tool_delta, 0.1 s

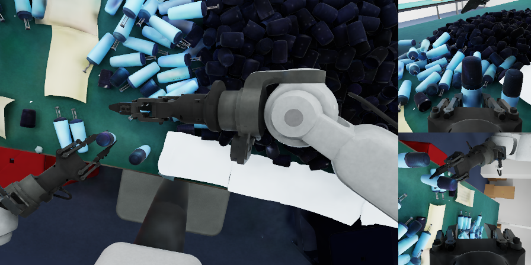R -136 463 -5, -92 40 3, -40 -91 -8, 53. L -222 614 -86, 68 48 55, 61 5 -79, 34. Camera 721, 1 99 -12, 100 -1 0

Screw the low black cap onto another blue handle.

R502499500501501500501 L479526500517514487466
